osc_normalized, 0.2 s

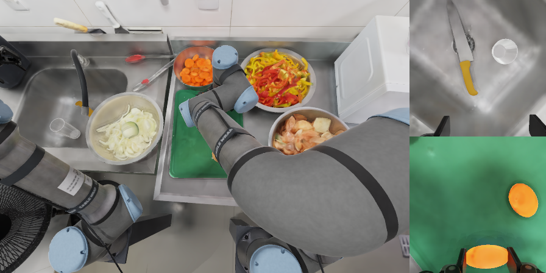R 553 -122 254, 0 0 -100, 49 87 0, 48. L 573 712 408, 0 0 -100, -67 74 0, 88. Camera 152 -118 1020, 32 7 -94, 8 -100 -5

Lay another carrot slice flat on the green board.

[-0.008, 0.000, -0.006, 0.000, 0.000, 0.004, 0.80, 0.000, 0.000, 0.000, 0.000, 0.000, 0.000, -1.00]
